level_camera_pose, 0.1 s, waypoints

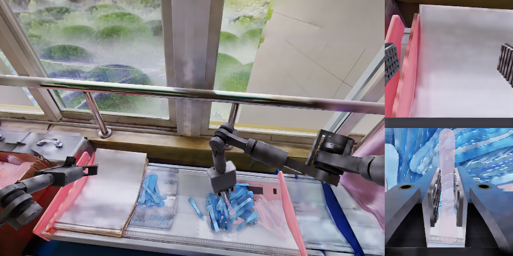R 159 735 353, 23 97 -6, 93 -20 30, 11. L -419 647 439, 2 69 72, 100 1 -4, 81. Base. Camera 808, 2 69 72, 100 -3 0
R540684338523597494593480530011 L395662360502569572600501496081 B500500500

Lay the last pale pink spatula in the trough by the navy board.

R545682338523597494593480530010 L395662360503569572600501496081
